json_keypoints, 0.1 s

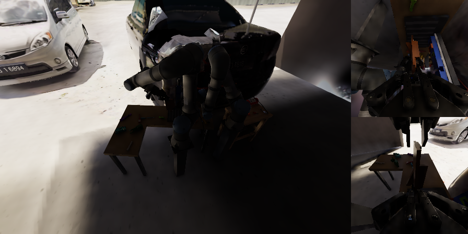R 329 182 653, 31 75 -58, 92 -39 -1, 7. L 352 232 761, -30 -72 -62, 92 -39 0, 25. Camera -509 482 1448, 66 -24 -71, -35 -94 0
{"right": {"points": [291.4, 91.9, 723.3, 316.3, 187.1, 653.2, 341.3, 176.6, 653.1]}, "left": {"points": [388.3, 318.5, 835.7, 372.6, 222.9, 761.4, 330.8, 240.5, 761.4]}}

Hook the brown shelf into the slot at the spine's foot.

{"right": {"points": [291.4, 91.9, 723.3, 319.4, 185.8, 653.3, 338.0, 178.0, 653.2]}, "left": {"points": [386.9, 317.1, 834.9, 371.5, 221.5, 760.5, 329.8, 239.0, 760.5]}}
